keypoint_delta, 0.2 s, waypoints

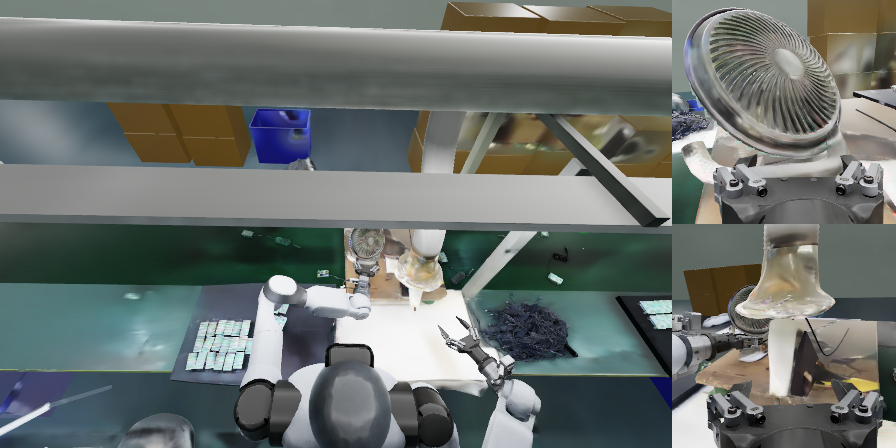R 453 1005 362, -40 25 88, 92 7 40, 90. L 185 1101 712, 23 21 95, 97 0 -23, 84. Camera 1155, 2 77 64, 100 -2 0

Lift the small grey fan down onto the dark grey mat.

R486502504496494497495500499 L493502481475500502550500492
